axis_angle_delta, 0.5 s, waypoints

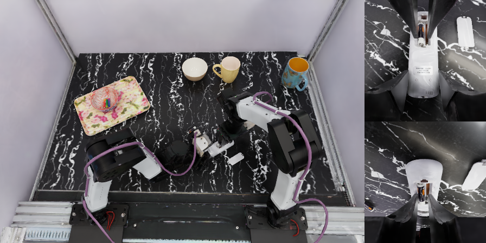R 278 -140 34, 2 0 -100, -85 -52 -2, 15. L 239 -79 19, 49 -80 -35, -85 -53 0, 46. Camera -160 -26 952, 50 5 -87, 3 -100 -4

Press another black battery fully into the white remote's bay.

right position: 0.5 -0.1 0.4; rotation: 0.88 0.47 0.02 11.0; gripper: 1.5
left gripper: 3.0
